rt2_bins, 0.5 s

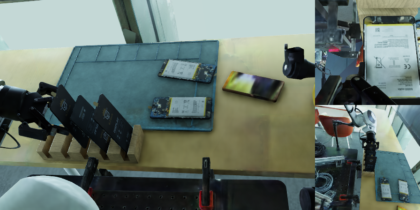R 426 201 124, 3 -89 -46, 100 3 0, 72. Camera -4 -198 714, 61 25 -75, 17 -97 -19

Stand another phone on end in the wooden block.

0 128 127 117 128 127 128 165
